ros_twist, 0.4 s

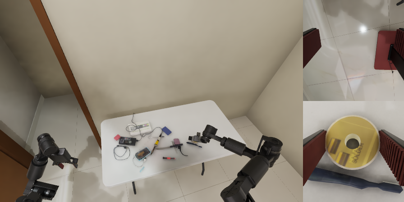R 614 -476 22, 50 -12 -86, -24 -97 0, 62. L 369 465 143, -2 0 -100, 2 -100 0, 84. Camera -57 -56 1200, 70 -4 -72, -4 -100 1

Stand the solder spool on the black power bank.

right_twist: {linear: {x: -0.005, y: 0.039, z: 0.140}, angular: {x: 0.00, y: 0.03, z: 0.19}}
right_gripper: {position: 0.055}
left_twist: {linear: {x: 0.000, y: 0.000, z: 0.000}, angular: {x: 0.00, y: 0.00, z: 0.00}}
left_gripper: {position: 0.085}
